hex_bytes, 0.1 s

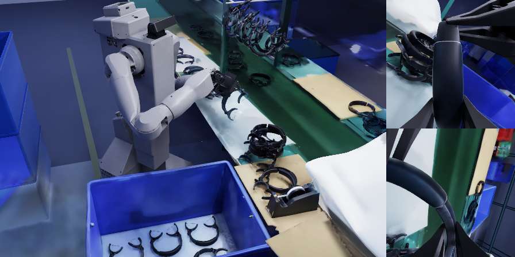R 244 855 1638, 69 58 44, 46 -81 36, 11. L 191 917 1680, 39 0 -92, -75 -57 -32, 29. Camera 1128, 0 56 83, 100 0 0

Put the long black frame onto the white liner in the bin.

80D8018048087FD7E3FFF800800800800800800FFF
